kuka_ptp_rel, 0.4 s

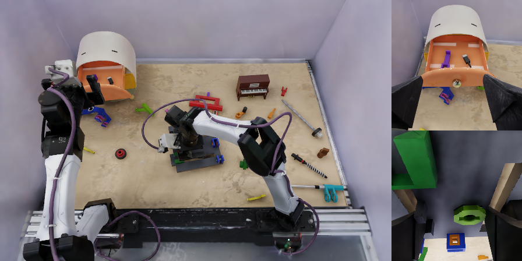R joints 52 124 95 -54 1 -51, 282 1 32, 6 7 -100, 98 20 8, 76. L joints 9 54 54 -8 3 0, 347 354 336, 98 12 -14, 12 -99 1, 86. Camera -162 13 966, 49 -1 -87, -1 -100 0

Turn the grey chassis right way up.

R: PTP_REL {A1 -0.01, A2 -0.03, A3 -0.12, A4 0.12, A5 -0.39, A6 -0.26}
R: GRIP(34.9)
L: GRIP(85.0)
